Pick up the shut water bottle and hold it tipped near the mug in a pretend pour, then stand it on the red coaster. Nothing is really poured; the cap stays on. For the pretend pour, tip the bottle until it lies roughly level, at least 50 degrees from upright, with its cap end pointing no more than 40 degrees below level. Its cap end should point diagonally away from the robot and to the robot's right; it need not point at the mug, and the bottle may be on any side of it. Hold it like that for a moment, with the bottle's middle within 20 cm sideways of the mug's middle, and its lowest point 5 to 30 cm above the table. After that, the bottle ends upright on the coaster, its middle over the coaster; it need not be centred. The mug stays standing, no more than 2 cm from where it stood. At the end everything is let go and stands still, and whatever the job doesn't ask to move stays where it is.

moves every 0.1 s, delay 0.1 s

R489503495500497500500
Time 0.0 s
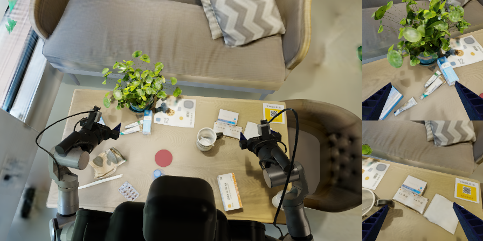C569 R578771342485560579598497521104e598741225 L422771354529560575593501463104e400757245

R479505490501494501500
R470508485501491502500
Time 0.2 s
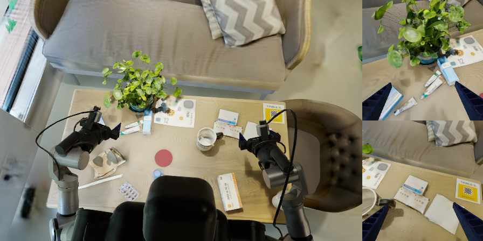C569 R576772341483559579597497523104e598741224 L422771354529560575593501463104e400757245

R468509484500490501500
R471508485500491501500
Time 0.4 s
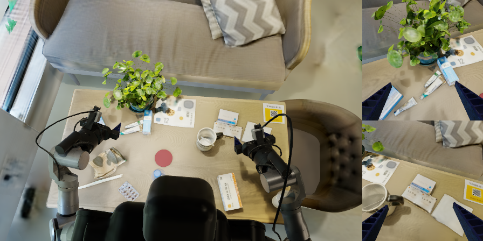C569 R570773337477559578595498530104e597742221 L422771354529560575593501463104e400757245

R471507485500492502500
R469508483500491502500
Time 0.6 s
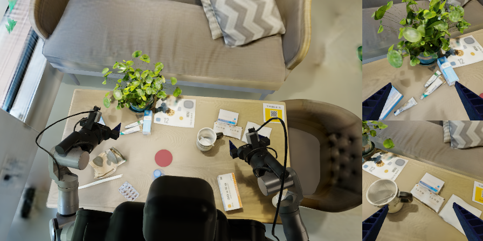C569 R564774334472558576593498536104e597742219 L422771354529560575593501463104e400757245

R466508483501490501500
R478506488500494501500
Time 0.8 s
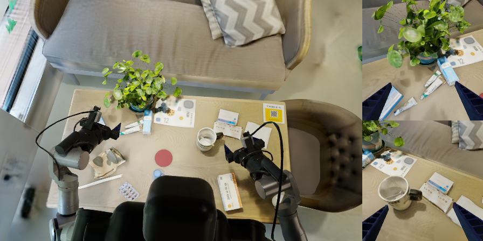C569 R558776331466558574591499542104e596742217 L422771354529560575593501463104e400757245

R478505488500494501500
R473506485501492501500
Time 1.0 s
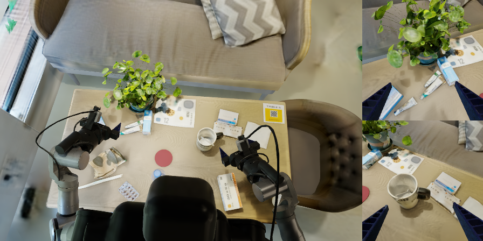C569 R554777328463557573589499546104e595742215 L422771354529560575593501463104e400757245

R466508481501490502500
R478505487500493502500
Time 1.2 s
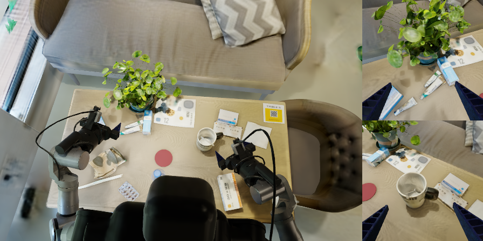C569 R548778325458556571585499552104e595742214 L422771354529560575593501463104e400757245

R479505487500494502500
R474506484501492501500
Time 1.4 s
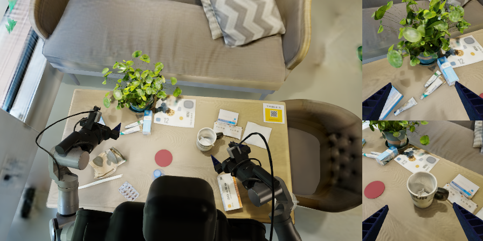C569 R543779322453556569583500556104e594741212 L422771354529560575593501463104e400757245

R467507480500490501500
R478504487500494501500
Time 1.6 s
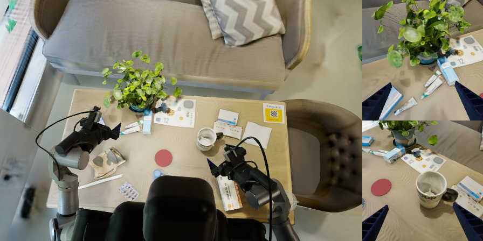C569 R538780319449555566579500561104e594741211 L422771354529560575593501463104e400757245

R478504487501494502500
R473506483501492502500
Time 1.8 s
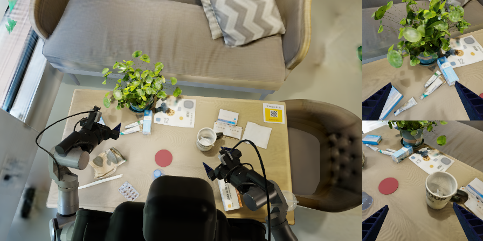C569 R534781317446555564577501564104e594741211 L422771354529560575593501463104e400757245

R468507479500490502500
R478504486500494501500
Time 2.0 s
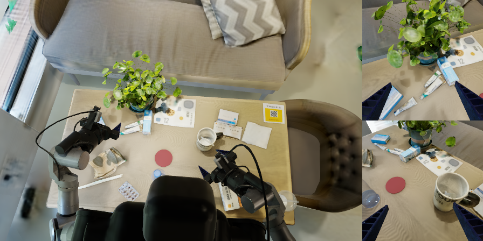C569 R528782312441553561572501569104e593741210 L422771354529560575593501463104e400757245

R479504486500494501500
R473505483501492502500
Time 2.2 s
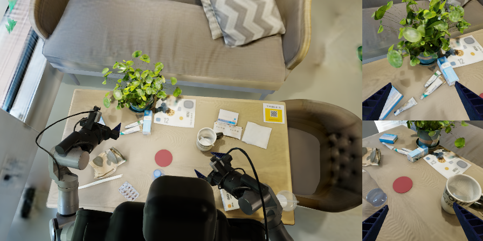C569 R523783310438553558569501573104e593741209 L422771354529560575593501463104e400757245

R468506479501491502500
R479504485500494501500
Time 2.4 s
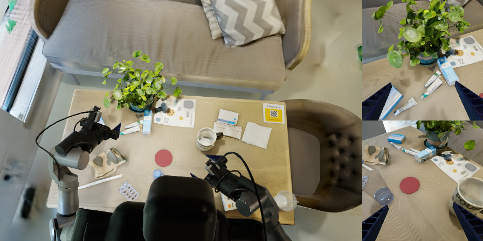C569 R518784306434551555564501577104e592742209 L422771354529560575593501463104e400757245

R479503486501494501500
R474504483501492501500
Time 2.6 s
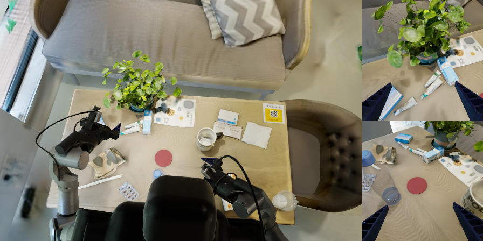C569 R514785303431551552561501579104e592742208 L422771354529560575593501463104e400757245

R468505480501491502500
R479503488501494501500
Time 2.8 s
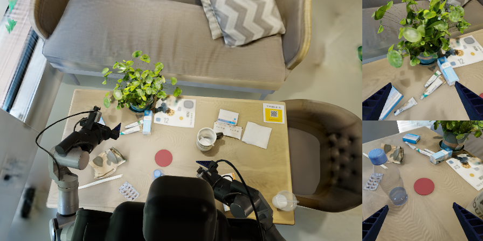C569 R508786299428550548556501583104e591743208 L422771354529560575593501463104e400757245

R482503490501495501500
R481504490501495501500
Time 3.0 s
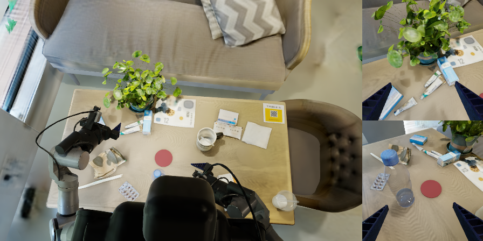C569 R504787296425549545552501585104e590744208 L422771354529560575593501463104e400757245

R481505489501495501500
R485504492501496501500
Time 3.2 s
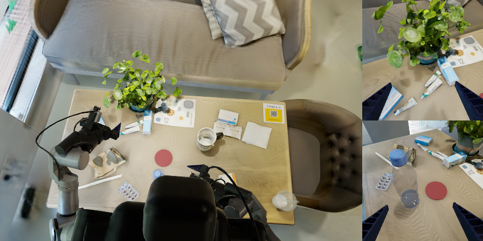C569 R500788294423548543549501587104e589745209 L422771354529560575593501463104e400757245

R488503494501497501500
R491502495501497501500
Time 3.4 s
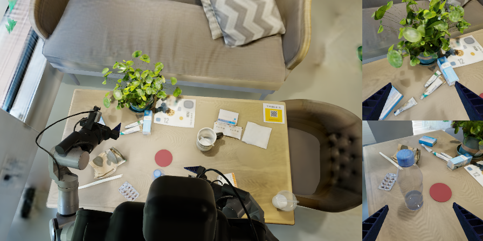C569 R497788292422547541547500588104e588746209 L422771354529560575593501463104e400757245

R492501496
R494501497500498500500
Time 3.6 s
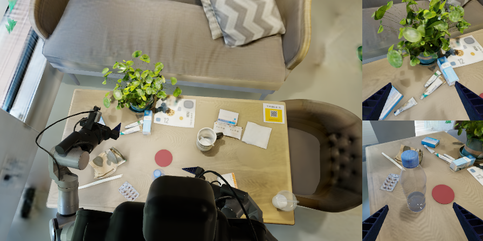C569 R496789291421547540545500589104e588746209 L422771354529560575593501463104e400757245

R494501496
R494502496500498500500
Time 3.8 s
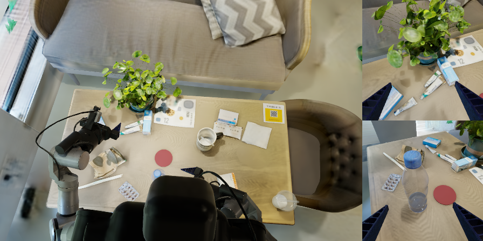C569 R494789290421546539544500590104e588747209 L422771354529560575593501463104e400757245

R493502496
R495502497500498500500
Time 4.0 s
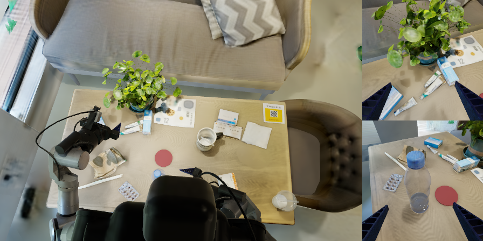C569 R493789290420546538543500590104e587747209 L422771354529560575593501463104e400757245

R497501499
hold
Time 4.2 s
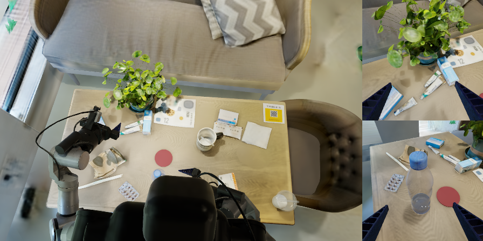C569 R492789289420546537542500591104e587747210 L422771354529560575593501463104e400757245

hold
hold
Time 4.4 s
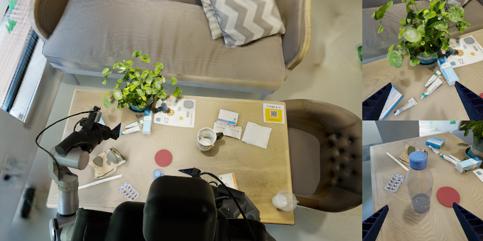C569 R492789289420546537542500591104e587748210 L422771354529560575593501463104e400757245

hold
R491506503
R483512507
R475516510
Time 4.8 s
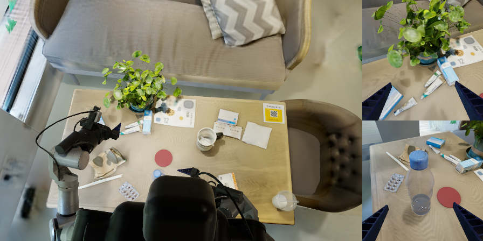C569 R490791290420546537542500591104e585750211 L422771354529560575593501463104e400757245

R475517510
R477515508
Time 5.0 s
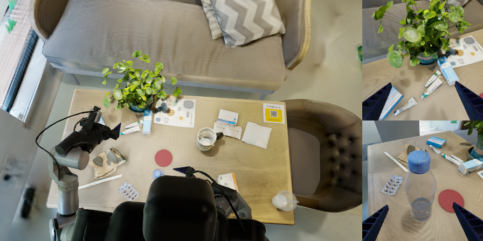C569 R485794292420546537542500591104e580754213 L422771354529560575593501463104e400757245

R488509504
R490507504
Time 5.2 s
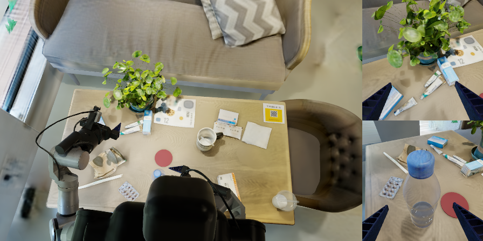C569 R481797293419546537542500591104e576756214 L422771354529560575593501463104e400757245

R489507505
R488507505
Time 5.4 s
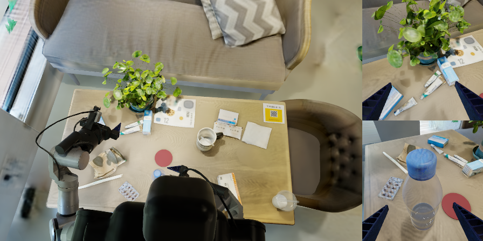C569 R479798294420546537542500591104e574757215 L422771354529560575593501463104e400757245

R491506504
R493505504
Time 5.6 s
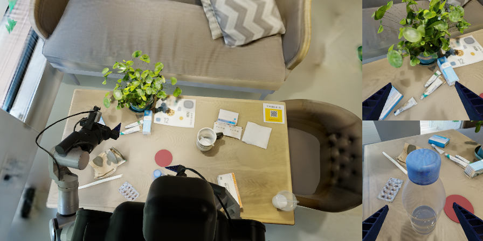C569 R477800295419547537542500591104e572759216 L422771354529560575593501463104e400757245

R494504503
R495503503
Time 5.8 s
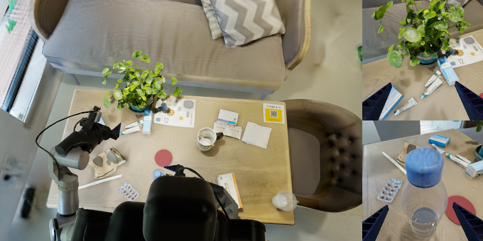C569 R475801295419547537542500591104e571759217 L422771354529560575593501463104e400757245

R495503503
R495503503
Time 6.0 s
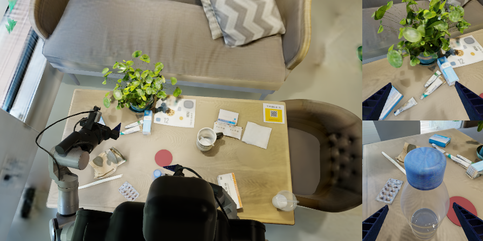C569 R474802295419547537542500591104e570760217 L422771354529560575593501463104e400757245

R495503503
R497501502
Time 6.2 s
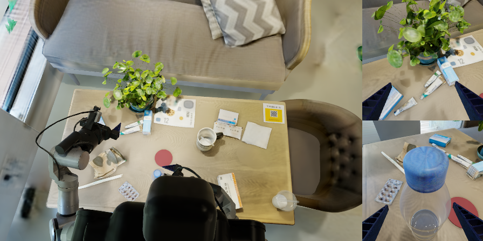C569 R473802296419547537542500591104e569760218 L422771354529560575593501463104e400757245

R499500502
hold
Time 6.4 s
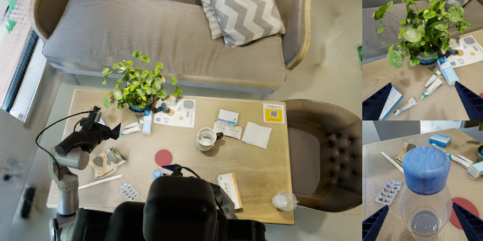C569 R473803296419547537542500591104e569760218 L422771354529560575593501463104e400757245

hold
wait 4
R500500500501501500460
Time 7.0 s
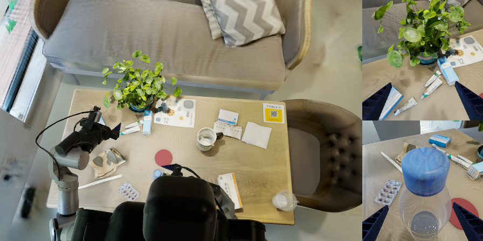C569 R473803296419546537542500591104e568761218 L422771354529560575593501463104e400757245

R500500500501501500460
R499501498499500500460
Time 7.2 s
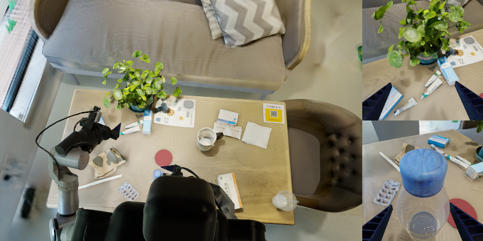C569 R473803297420546538542499591081e568761218 L422771354529560575593501463104e400757245

R500500499500500500460
R500500500500500500460
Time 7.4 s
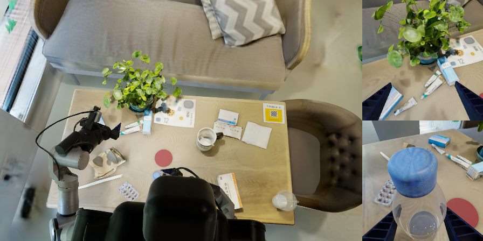C569 R473803296420546537542500591063e568761217 L422771354529560575593501463104e400757245

R500500500500500500460
R500500500500500500460
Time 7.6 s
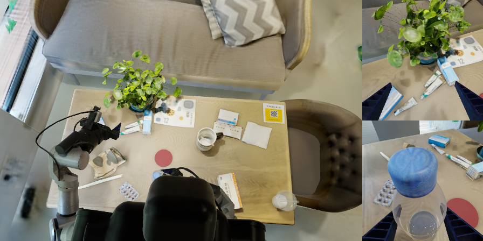C569 R473803296420546538542500591063e568761217 L422771354529560575593501463104e400757245

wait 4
R500488500
R501476500
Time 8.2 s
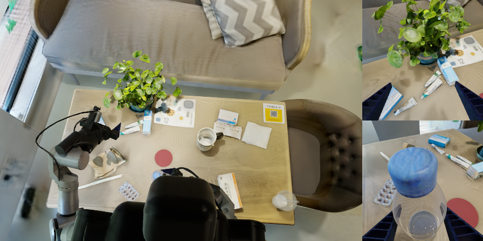C569 R473802296420547537542500591063e568761217 L422771354529560575593501463104e400757245

R505467507496500505490
R509466511491500509490
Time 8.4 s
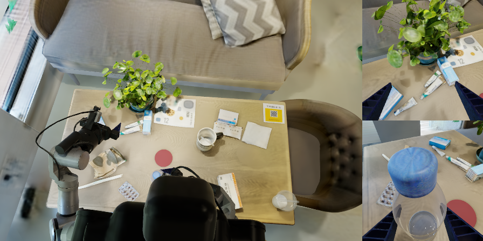C569 R473797296419546536542503591063e569760218 L422771354529560575593501463104e400757245

R515474516489503509490
R515482516487506510490
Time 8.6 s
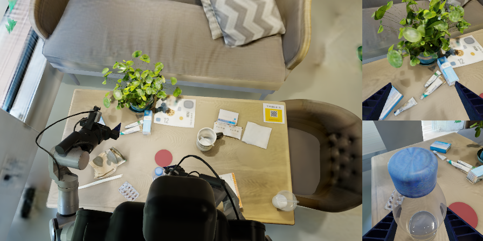C569 R475791298416544533542513590063e571760222 L422771354529560575593501463104e400757245

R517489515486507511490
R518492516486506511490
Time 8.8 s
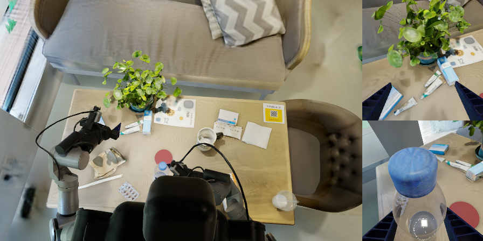C569 R477787300414540532544526586063e573760224 L422771354529560575593501463104e400757245

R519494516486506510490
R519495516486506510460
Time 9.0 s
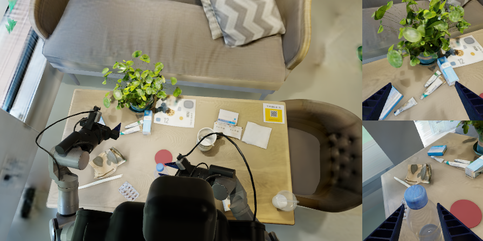C569 R480786303412537531545539580043e574760226 L422771354529560575593501463104e400757245

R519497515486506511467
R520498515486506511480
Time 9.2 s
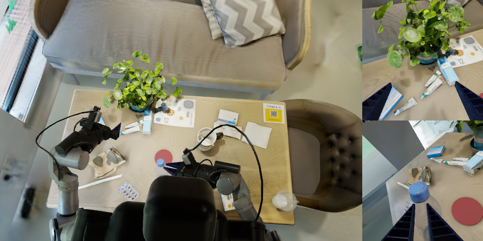C569 R484784306411533531544551574012e575759227 L422771354529560575593501463104e400757245

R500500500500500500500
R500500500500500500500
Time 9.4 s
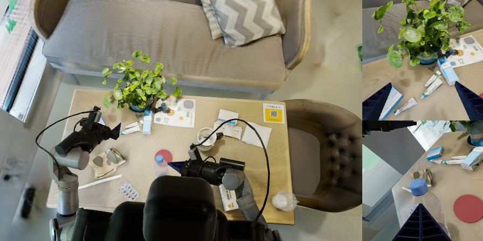C569 R486784308410531531544558569000e576759228 L422771354529560575593501463104e400757245

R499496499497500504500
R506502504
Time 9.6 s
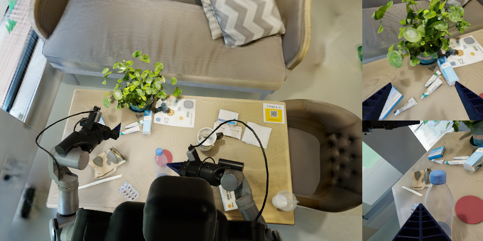C569 R485784307410530530543559569000e575759228 L422771354529560575593501463104e400757245

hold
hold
